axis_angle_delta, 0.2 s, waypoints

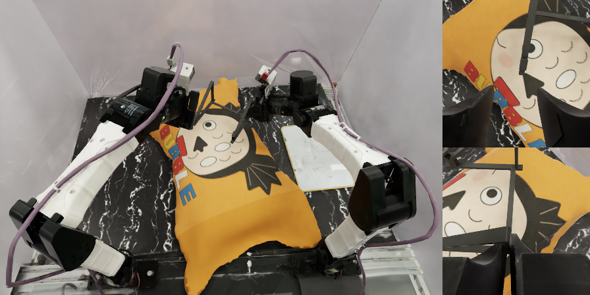R 428 -94 239, 47 82 -32, 86 -50 -2, 5. L 377 99 292, 74 -31 -60, -39 -92 -1, 52. Camera -102 18 841, 55 -3 -84, -5 -100 0

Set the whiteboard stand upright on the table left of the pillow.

right position: -2.3 1.1 0.2; rotation: 0.00 0.00 1.00 3.5; gripper: 0.0
left position: -0.5 -0.7 0.5; rotation: 0.34 0.93 -0.14 3.3; gripper: 5.2
